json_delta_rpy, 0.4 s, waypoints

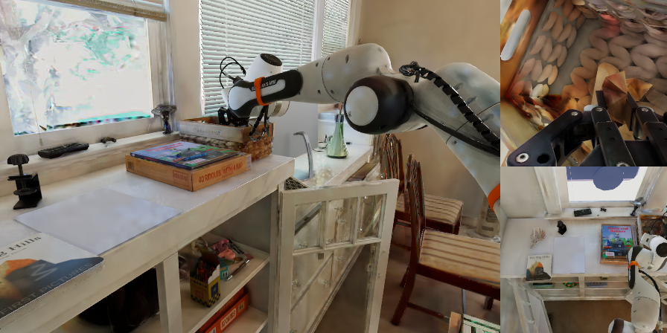R 868 -349 82, 65 -22 -73, -74 -43 -52, 21. Camera 146 558 303, 54 -79 -29, -82 -57 0

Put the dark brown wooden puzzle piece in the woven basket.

{"arm": {"position": {"x": 9.4, "y": 4.0, "z": -18.0}, "rotation": {"roll": -0.8, "pitch": 1.8, "yaw": 1.5}, "grip": 0.00}}
